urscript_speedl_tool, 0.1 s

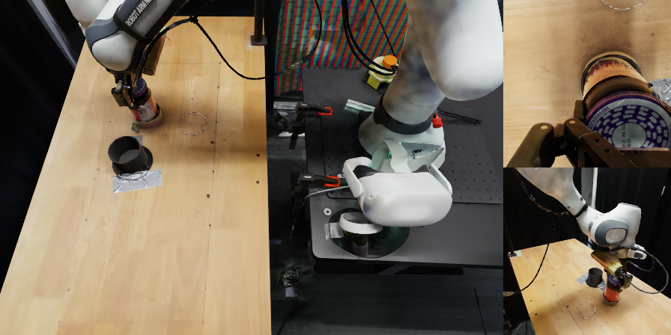R -294 670 558, 0 100 1, -8 1 -100, 72. Camera 761, 1 89 46, 100 -1 0

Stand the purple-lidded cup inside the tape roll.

speedl(in_tool([-0.015, -0.003, -0.024, -0.01, -0.03, 0.01]), a=5)
rq_move(160)
